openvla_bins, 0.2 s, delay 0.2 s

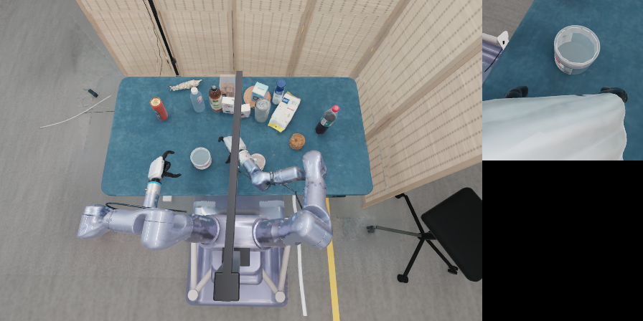R -83 -41 1176, -61 41 68, -34 -91 23, 102, tips -16 72 136, -21 161 137, -27 79 86, -39 82 70, -56 79 65. L -312 19 1165, 80 -16 58, -31 -94 16, 101, tips 14 73 135, 26 162 137, 30 80 88, 41 82 68, 57 79 64. Camera 1213, 0 -31 -95

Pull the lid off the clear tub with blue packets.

119 128 131 126 126 126 255 128 128 128 128 128 128 128 128 128 128 128 128 128 128 128 132 127 135 126 131 124 255 128 128 128 128 128 128 128 128 128 128 128 128 128 128 128
